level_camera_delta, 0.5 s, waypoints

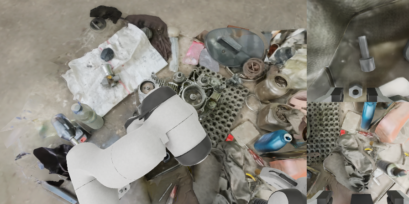R 427 685 -73, -1 100 0, 82 0 -57, 65. L -6 1081 118, -17 98 -4, 23 0 -97, 28. Camera 1113, 0 95 33, 100 0 0

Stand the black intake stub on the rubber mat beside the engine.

R410599550490503510501 L485452498494484507499
